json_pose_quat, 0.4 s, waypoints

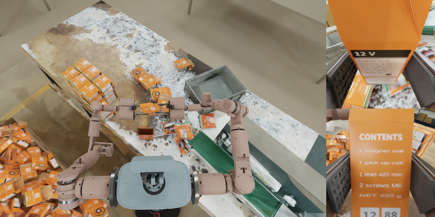R 504 -17 261, 8 98 -18, 98 -4 21, 46. L 514 59 226, -1 -99 -11, -98 4 -22, 46. Camera -104 -18 1376, 48 -3 -88, -3 -100 2
{"right": {"position": [0.504, -0.017, 0.261], "rotation": [0.380, -0.504, -0.580, -0.516], "gripper": 0.046}, "left": {"position": [0.514, 0.059, 0.226], "rotation": [0.420, 0.462, -0.586, 0.517], "gripper": 0.046}}

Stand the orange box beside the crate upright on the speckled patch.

{"right": {"position": [0.503, -0.017, 0.261], "rotation": [0.381, -0.505, -0.579, -0.515], "gripper": 0.064}, "left": {"rotation": [0.421, 0.463, -0.585, 0.516], "gripper": 0.043}}
